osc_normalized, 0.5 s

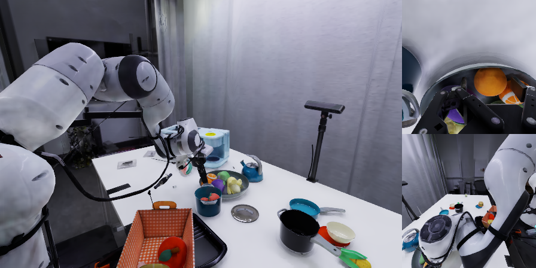R 654 321 40, 26 -6 -96, 45 89 7, 75. Camera 121 -423 552, 55 79 -27, 82 -57 -3

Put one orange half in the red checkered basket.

[0.012, -0.002, -0.042, 0.003, -0.002, -0.001, -0.68]
